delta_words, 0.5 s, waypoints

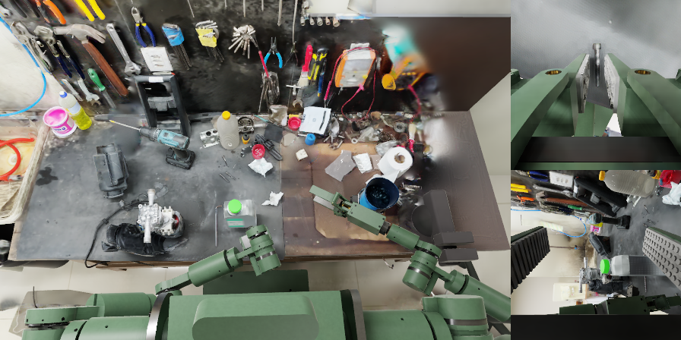R 165 994 312, -82 21 52, 26 97 1, 85. L -13 1270 199, -3 100 5, 92 1 39, 15. Camera 1296, -1 93 36, 100 1 0

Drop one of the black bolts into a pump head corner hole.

R right 0 tipaway 0 open 1 L left 5 down 3 away 14 ccw 1 close 1
